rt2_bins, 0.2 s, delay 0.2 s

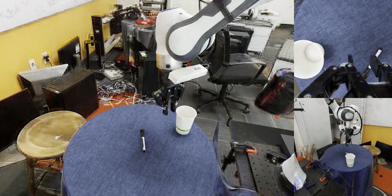R 487 -93 176, -12 16 -98, 70 72 3, 34. Camera 475 479 631, 14 -80 -58, -98 -20 4

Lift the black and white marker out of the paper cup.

0 142 123 112 136 134 112 157
